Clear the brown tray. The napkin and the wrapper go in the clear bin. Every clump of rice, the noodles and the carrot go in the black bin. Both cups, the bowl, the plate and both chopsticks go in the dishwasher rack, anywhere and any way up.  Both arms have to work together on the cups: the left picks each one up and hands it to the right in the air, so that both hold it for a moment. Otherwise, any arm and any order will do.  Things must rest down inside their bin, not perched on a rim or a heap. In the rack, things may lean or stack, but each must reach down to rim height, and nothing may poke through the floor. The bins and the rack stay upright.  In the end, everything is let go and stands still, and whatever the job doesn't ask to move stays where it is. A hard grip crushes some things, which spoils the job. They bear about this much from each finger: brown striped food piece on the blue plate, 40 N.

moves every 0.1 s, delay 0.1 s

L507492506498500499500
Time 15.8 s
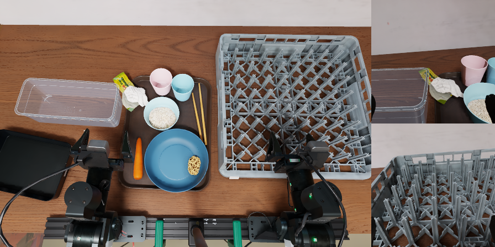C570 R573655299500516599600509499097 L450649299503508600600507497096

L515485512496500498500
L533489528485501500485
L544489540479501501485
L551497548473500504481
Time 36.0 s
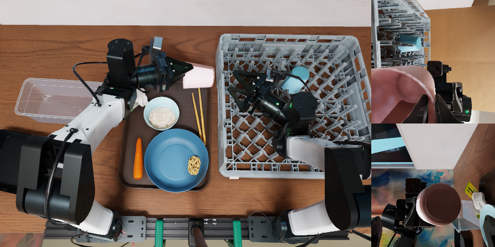C570 R533647335420501560500600498086 L505639342593517532519402500005

R503499503500503501500 L502497493499504499496
R503499503499503500500 L502498493499504499496
R503500503499503500500 L502497493499503499496
R503499503500503501500 L502496493500504499496
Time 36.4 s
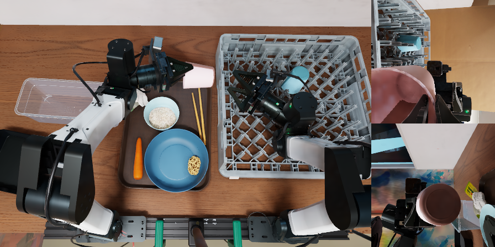C570 R533648335420502560500600497086 L505639342593518532519402500005

R503496503501503501500 L502496493500504499496
R503497503500503501500 L502496493500503499496
R503499503500503501500 L502496493500503499496
R503498503500503501500 L502496493500504499496
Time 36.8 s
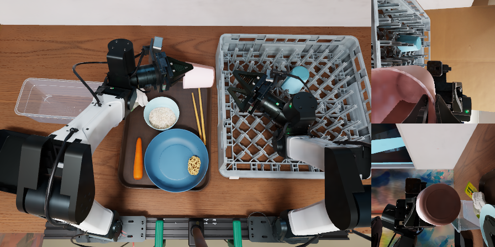C570 R533647335420501560500600498086 L505639342593517532519402499005

R503499503500503500500 L502496493500504499496
R503499503500503500500 L502496493500503499496
R503499503500503501500 L502496493500504498496
R495493510502502502500 L502496493500504499496
R487488517504502504500 L502496493499503499496
R474490522503501506500 L502497493499503499496
R468490526503501507500 L502496493500503499496
R469494524501502507500 L502496493500503499496
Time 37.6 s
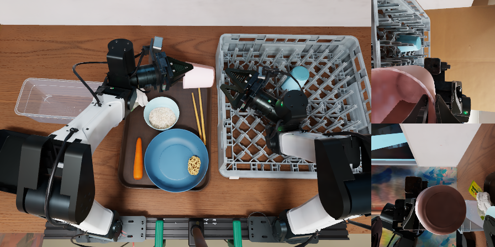C570 R524647338417497556497600501086 L505639342593517532519402500005

R473494522501503507500 L501496493500503499496
R481492518502505505500 L502496493500503499496
R485492515502505502500 L502496493500504499496
R495495510500505502500 L501496493500503499496
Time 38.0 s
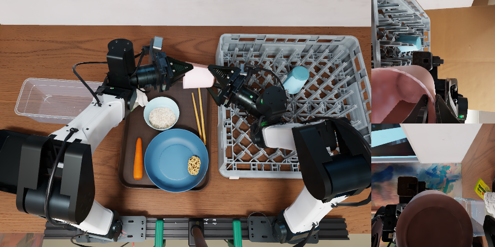C570 R514649341417495555493600499086 L505639342593517532519402500005

R501499506499505502500 L502496493500503499496
R504499505499505502460 L502496493500503499496
R504499504499504502460 L502496493500503499496
R503499504499504502480 L501496493500503499496
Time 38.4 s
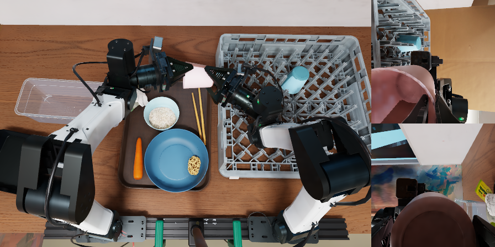C570 R514649341418495556493600499063 L505639342593517532518402500005

R503499504499503501484 L502496493500503499496
R503499504499503501484 L502496493500503499496
R503499504499503501484 L501497493499503499496
R503499504499503501490 L501497493500503499496
R503499504499503501490 L502496493500503499496
R503499504499503501490 L502497493500503499496
R503499504499503501490 L501497493500503499496
R503499503499503501490 L501497493499503499526
R503499503499503501490 L501497493499503499526
R503498502 L492482493503503498516
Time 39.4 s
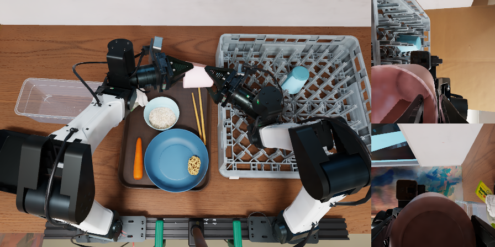C570 R515649342419495559492600497063 L505639342593517531518402500030

R500498499 L483469492506503498500
R513489496505498499490 L476484476514507508506
R526481493509497497490 L476499460524511518506
R548475499510497483490 L492508449541519528511
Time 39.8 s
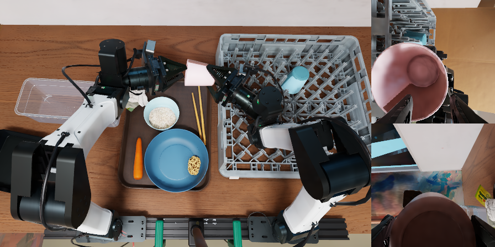C570 R518650343421496561492600496063 L498642336592527528526404505035

R563467505510497468490 L505517446553525534509
R564457509516496453490 L509523447557531537511
R557443515525492442490 L510526448555534538507
R551454520525487435490 L506525453552539537510
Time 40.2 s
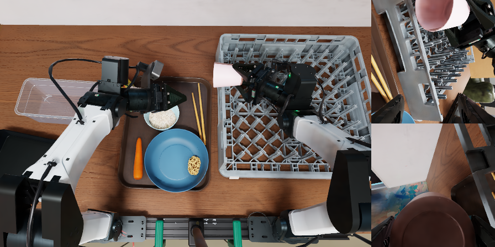C570 R541652345430540559529592473063 L500651317585550518552424461050

R554472528522485432490 L503525456548542536507
R555480532519486430490 L503518464546545533509
R556486534515487429490 L503511470545548531507
R557490531510490431490 L502517471537551529509
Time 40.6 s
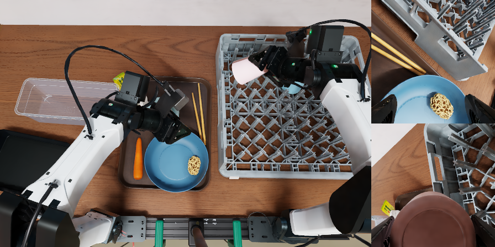C570 R557648351461574554582555484063 L501661301567574505545464418063

R557492530508492434490 L501523472531553528506
R543509521505494452490 L500533469525554527508
R531525511502495468490 L497543465520553527505
R517520505500497484490 L500538476516539520500
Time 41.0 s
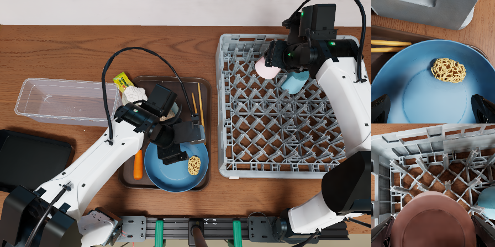C570 R570650358500582558599507491063 L502672289542590493499493400073

R507515500498498493490 L501533485512526513500
R501505501500498497490 L501518495507513505500
R498501502 L500507496501506500500
R496500502501497500490 L501501497499503498500
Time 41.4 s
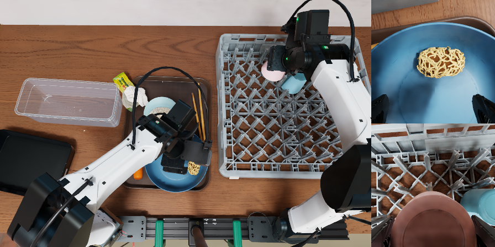C570 R573654357506583555599500489063 L502680286532595494480501402073

R495499502501497500490 L502500496499502498500
R495499502501496501490 L503500495499502498500
R495499502501496501490 L502500495498502498500
R495499502501496501490 L502499495498502498500
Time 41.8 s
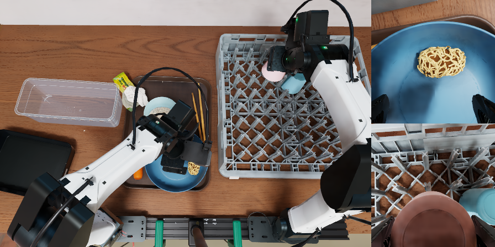C570 R573654357506583555599499489063 L502680286532595495479502402073

R495499502501496501490 L502499495
R495499502501496501490 L502499495
R495499502501496501490 L502499495
R495499502501497501490 L502499495
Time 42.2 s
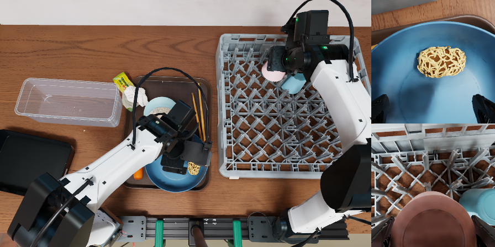C570 R573654357506583556600499490063 L502680286532595495478502402073

R496500501 L502500495
R496500501 L501500496
R496500500 L501500497
R496500500 L500500498
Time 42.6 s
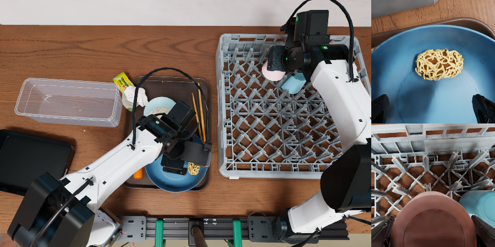C570 R573653358506582556600499491063 L503680286533594493477501403073

R496500500 L500500498
R496500501 L500500498
R496500501
R497500500
R497500501
R497500501
R498500500
R497500500
R497500500
R498500500
R498500501
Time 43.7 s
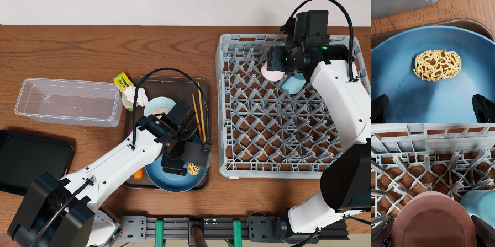C570 R573654358506583556600499491063 L503680285533594493477500403073

R498499501
R497509500500499501506 L503508498501499502500
R496519500 L505517497502499504500
R496535499 L510528497502499503500
R496544498 L512537495501500504500
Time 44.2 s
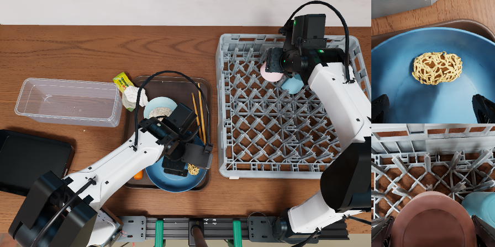C570 R572658358506581558600499491063 L505684285534594494476502403073

R498548498 L509535495500499504500
R498549497497499501500 L507528496500499503500
R498538498 L506519499
R498527497 L506515499
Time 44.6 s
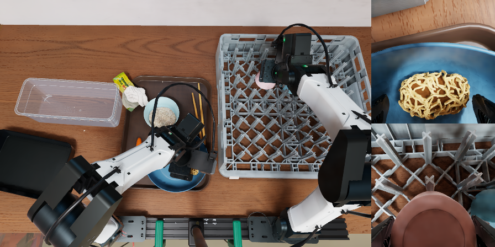C570 R572673358505582557600499492063 L508693283532594493475501403073

R498514499 L503509500500499501500
R498506500 L501505501499499499500
R498503500499499501514 L501505501499500499495
R498503500499499501509 L501505500499500500495
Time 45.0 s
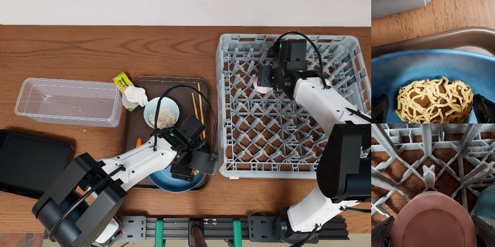C570 R572676358505582557600499492068 L508694283533594492475501403071

R498503500 L501505500499500500491
R498503500 L501505501500500501491
R498503500 L500505501500500501491
R498502500 L500505502501500501491
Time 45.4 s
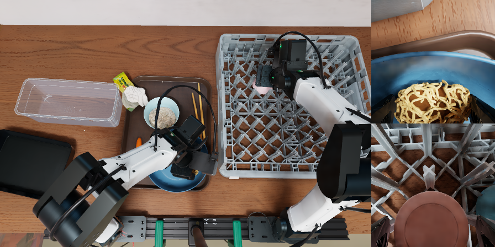C570 R572676358505582557600499492073 L509694282534594491475500403059

R499502500 L500505502501499501491
L500505502501499501491
L500505502501500501491
L500504502501500501495
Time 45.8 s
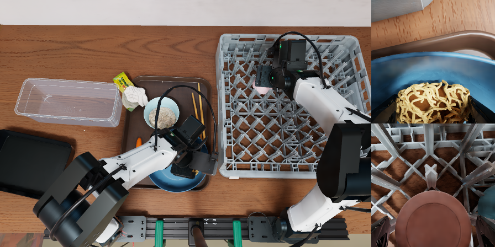C570 R572676357505582556600500492073 L509695282534594491475500403055

L500504502501500501495
R500474504504500500500 L503483507503499499495
R500446507508500500500 L506461513506499496506
R489421503508494501500 L500434514507499496500
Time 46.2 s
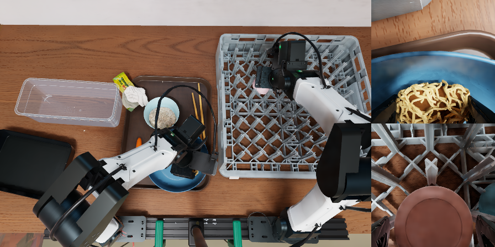C570 R572677356504585553600499493073 L507693280531594488475496403055

R477400498509487502500 L499413519510498493500
R455414485505474501495 L474426517510492494500
R438441473501465500495 L450450512507487497500
R427479463493458499491 L430475510505481499500
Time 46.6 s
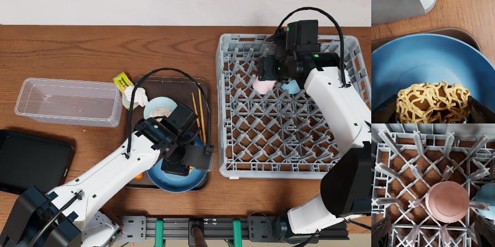C570 R561656350493586550599500513068 L498671282534594495484500401055

R425501460488455499491 L424491510505479500500
R426498460489454500491 L421498509505479501500
R426495461490453501491 L421499509505481501500
R426493460490453502491 L420497513504482501500
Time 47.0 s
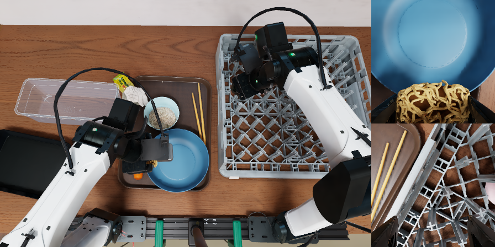C570 R537659333477595523582507556054 L470669285533594506515501401055

R426492459490452504491 L419496517504483501500
R428498461490454505491 L418496516504485501500
R430505461490456506491 L416494516504486502500
R444526468492469505493 L414492515505486503500
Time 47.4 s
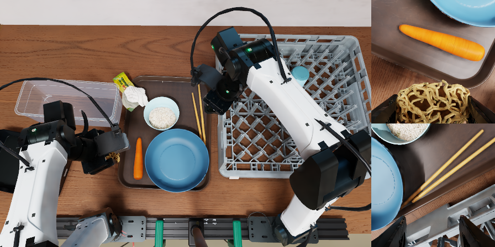C570 R514660318472596492546520586041 L441671287530595513542499409055

R457543475493481504500 L412492514505485504500
R478543485497492501500 L412492512504484503500
R493540489498497497500 L412492511504483502500
R499523494 L411498512503481503500
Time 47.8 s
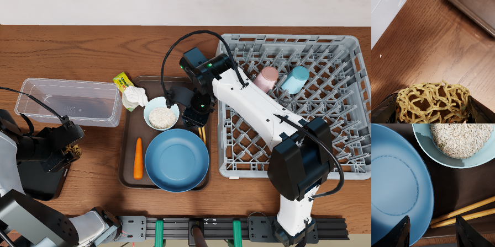C570 R503674312472595484531525592037 L412670290526594521562500421055

R501510497 L411503513503479503500
R502504499 L439527507501484501500
R502503500 L463548502500489499500
R502503500 L488554499499495497500
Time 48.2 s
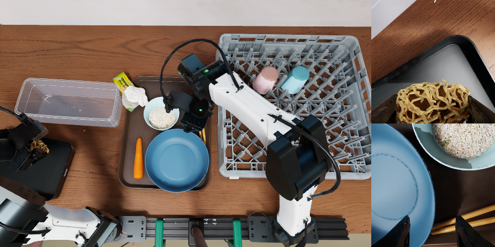C570 R503676311472595484530525592037 L389678292519594527574504433055

R502503499 L499554497498497496500
R502503499 L500538498499499498500
R502503499 L499526499
R502503500 L498513499
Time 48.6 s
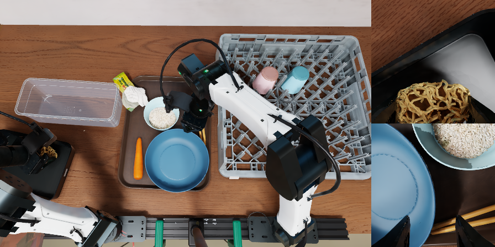C570 R503676311472595484530525592037 L390693292522594525575500434055

R502503500 L498507499
R501502500 L498503499500499500518
R501502499 L498502499500499500518
R501502499 L497502500500499500510
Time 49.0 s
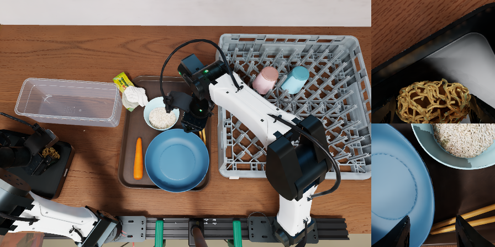C570 R503676311473595484530524592037 L390694291522594525575500434071

R501502499 L497502500
L497502500
L497502500
L497502500
L497502500
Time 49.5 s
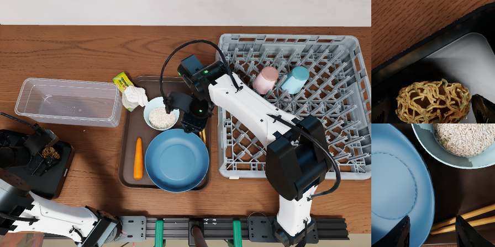C570 R503677311473595484530524592037 L390694291522594525575500434072

L497501500
L497500501
L498500501
L498500501
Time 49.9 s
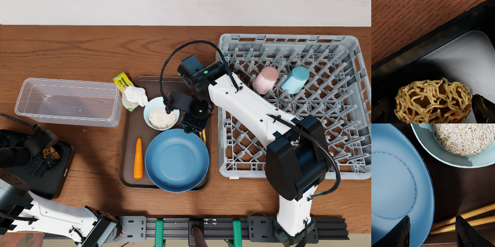C570 R503677311474595484531524592037 L390695291522594525575500434072

L498499501
L498499501
L498499501
L498499501
L498499501
L498499501
L499499502
L499499502
L499499501
L499499501
L499499502
L499499502
L499499501
L499499501
L499499502
L499499502
L499499501
R498510499 L499499501
R495520497 L499499501
R494528494 L499499502
R494533492 L499499502
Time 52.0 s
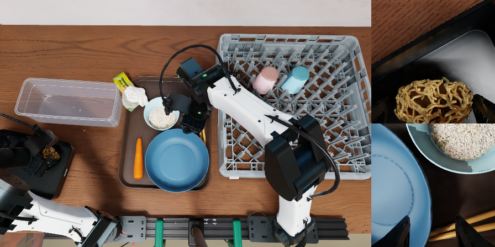C570 R502681311472595486530522593037 L390695291522594525575500434072

R496531493497501498500 L499499501
R498527493496501498500 L499499501
R499517496497501498500 L499499501
R500510498 L499499501
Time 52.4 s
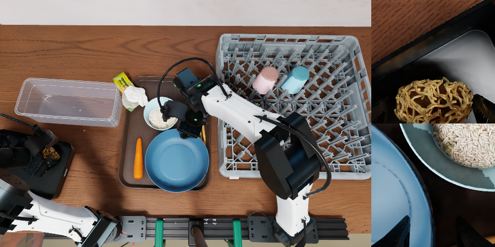C570 R500688309473595485530523593037 L390695291522594525575500434072

R500507499498501499463 L499499502
R501506499499501499463 L499499501
R501506499499500499488 L494477505503500504500
R502507500499500498494 L489455508504499507500
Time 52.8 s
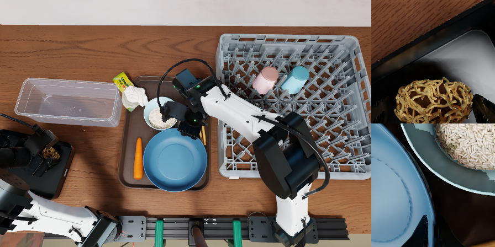C570 R500688309472595485530524592007 L390695291522594525575500434072

R502507500499501498494 L497432507502498508500
R502507500499501498494 L506417505499496509500
R500482504502501500494 L535433499493490507495
R497457508505501503494 L559456495488485505495
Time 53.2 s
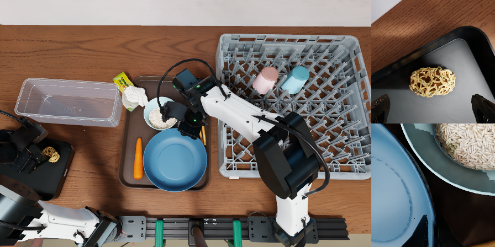C570 R500688309472595485530524592007 L392673292518595525578502437070

R498430508506501503494 L576481493485478503491
R496406510508501506494 L579496491484472502494
R507395509509504508494 L579502489485467503492
R520399505508506508494 L580503485485464504494
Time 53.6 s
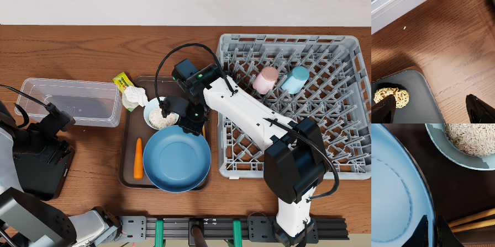C570 R502668308475595484531523592007 L420668293514598514586495449059

R544427491505509505494 L579502485488462505492
R561451483504511504494 L575502487490460507494
R571473474502513504494 L570512489491459509493
R572486471502513505494 L566522492491459511495
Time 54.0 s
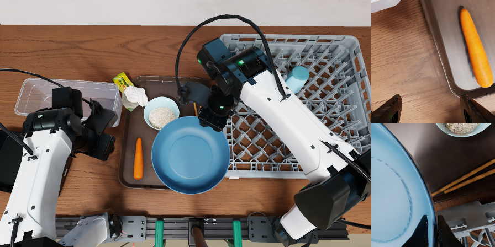C570 R520650302471595491542521588007 L450669291507600506596495472049

R572493470501514505494 L541529494494465510500
R572495471501514506494 L518532494496472509500
R574496475502516504494 L500521493498481506500
R577497478503516501494 L497511493498490503500
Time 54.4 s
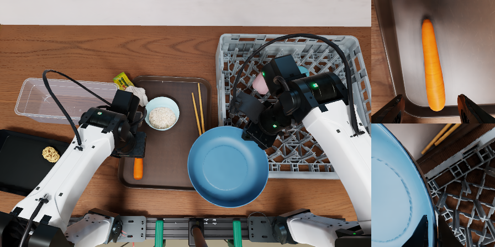C570 R548650293469595498561521576007 L463677291502600501600498499046

R579497493503519500494 L497505495499496502500
R582497505502521500494 L497504495499498503500
R584498517503520499494 L497504495499499503500
R585497525505518498494 L497504495499500503500
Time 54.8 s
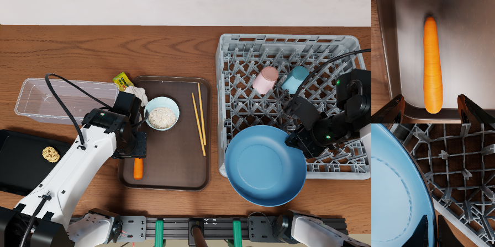C570 R576651293471595507581521554007 L463678291502600501600498502046

R582493532508516498494 L497504495499500503500
R580491534508515499494 L497504495499500503500
R578490538508516500494 L497504495499500503500
R577491540509517501494 L497504495499500503500
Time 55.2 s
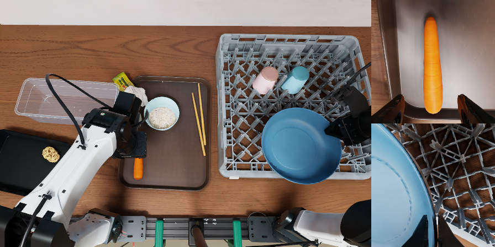C570 R604651302475596516592518535007 L463678291502600500600498502046

R574501537506516500494 L497503495500500503500
R572511532502515500494 L496503496
R552525523498511503494 L498501498
R534535514495508505494 L498500499
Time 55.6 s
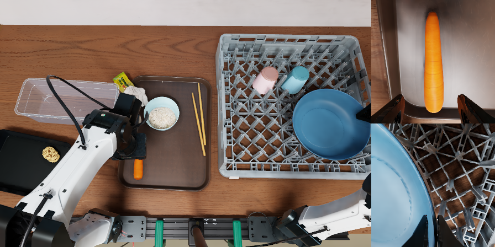C570 R626656313478595520596518521007 L462679290502600499600498503046

R511533506495504505494 L498500499
R499527504497501504494 L498500499
R495514500 L498500499
R495508498498501503494 L498500499
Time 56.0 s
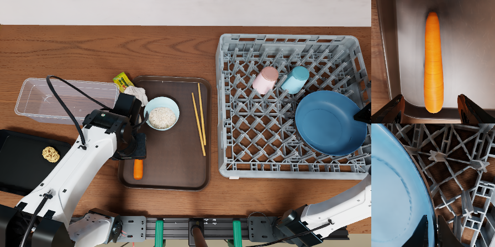C570 R628666314474595516596523518007 L462679290502600499600498504046

R498504500
R498504500
R498504500 L499498501
R498504500 L500498501
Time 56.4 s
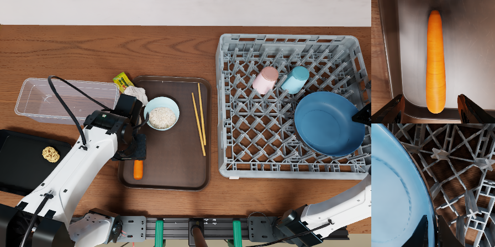C570 R628666314474595516596523518007 L462679289500600499600500503046

R498504500
R498504500
R498504500
R498504500
R498504500
R498504500
R498504500
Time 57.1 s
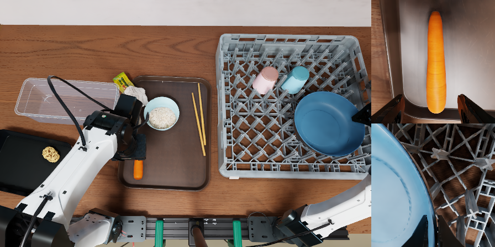C570 R628666314474595516596523517007 L462679290500600500600500503046

R498504500
R499502501500500501524 L504502497502498499500
R500500501500500500524 L508505494505496498500
R504477500506500498516 L506524490501495499500
R509454498513499495500 L501542488495495501500
R502431496514499489500 L496543489492496502500
